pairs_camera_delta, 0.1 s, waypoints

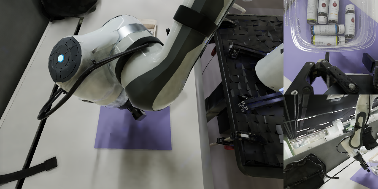R -20 35 553, 28 25 93, 59 72 -37, 71. Camera 566, 0 -45 -89

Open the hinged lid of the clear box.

position x=+12 y=-23 z=-16 rotation rx=+2.9 ry=-1.4 rz=-10.3 grip=-1
